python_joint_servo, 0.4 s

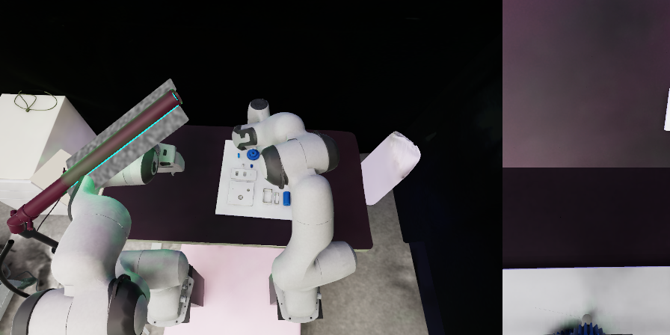R joints 12 36 1 -110 -1 146 65, 606 -110 57, 0 0 -100, -11 -99 0, 14. L joints 1 -38 0 -159 -1 121 46, 331 256 299, 0 -2 -100, 1 -100 2, 78. Camera -139 -40 1236, 46 -3 -89, -3 -100 2
right.servo_j([0.210, 0.628, 0.019, -1.924, -0.022, 2.552, 1.141])
right.gripper.move(0.014)
left.servo_j([0.016, -0.656, 0.007, -2.767, -0.010, 2.106, 0.804])
left.gripper.move(0.078)

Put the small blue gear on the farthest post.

right.servo_j([0.210, 0.652, 0.018, -1.914, -0.023, 2.566, 1.139])
right.gripper.move(0.000)
